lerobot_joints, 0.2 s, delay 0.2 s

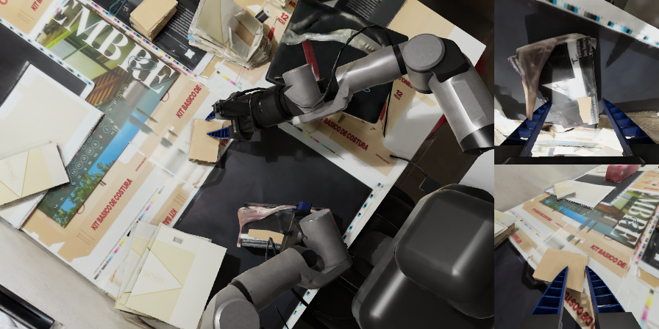R joints -64 -49 73 -84 124 -20 114, 549 -30 49, 57 56 -60, 66 -75 -7, 34. L joints -105 45 -99 -137 -107 -73 -47, 239 86 71, 18 8 -98, -33 95 2, 99. Camera 354 109 1352, 5 -8 -100, -82 -57 1
{"right_j1.pos": -64.4, "right_j2.pos": -49.0, "right_j3.pos": 72.8, "right_j4.pos": -84.0, "right_j5.pos": 124.0, "right_j6.pos": -19.6, "right_j7.pos": 114.4, "right_grip.pos": 33, "left_j1.pos": -104.6, "left_j2.pos": 45.4, "left_j3.pos": -98.7, "left_j4.pos": -137.4, "left_j5.pos": -107.2, "left_j6.pos": -73.4, "left_j7.pos": -47.1, "left_grip.pos": 97}

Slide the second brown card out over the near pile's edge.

{"right_j1.pos": -62.6, "right_j2.pos": -47.1, "right_j3.pos": 70.0, "right_j4.pos": -86.0, "right_j5.pos": 129.6, "right_j6.pos": -22.9, "right_j7.pos": 118.3, "right_grip.pos": 34, "left_j1.pos": -108.6, "left_j2.pos": 52.7, "left_j3.pos": -98.4, "left_j4.pos": -130.4, "left_j5.pos": -99.2, "left_j6.pos": -66.6, "left_j7.pos": -16.3, "left_grip.pos": 98}
